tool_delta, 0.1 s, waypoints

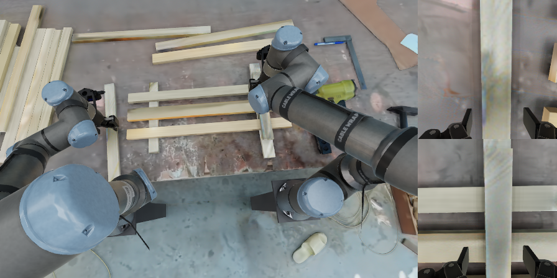R 212 800 449, 0 100 0, 100 0 7, 71. L -434 842 306, 0 100 0, 98 0 18, 68. Camera 895, -1 95 30, 100 1 0

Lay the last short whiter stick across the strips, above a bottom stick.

R503499499500500499499 L500500500501500500501
